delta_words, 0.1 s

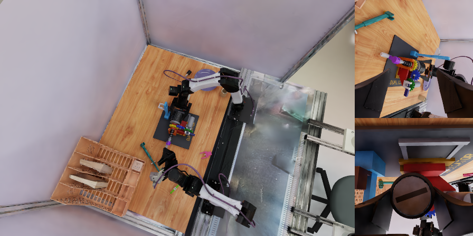R 4 1277 415, -16 88 -46, 95 1 -31, 70. L -63 1127 142, -66 47 59, -8 -82 56, 84. Camera 1349, 0 95 30, 100 0 0

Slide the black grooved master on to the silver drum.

R left 6 up 4 near 10 tipnear 2 ccw 1 tipleft 1 close 41 L tipaway 0 open 1
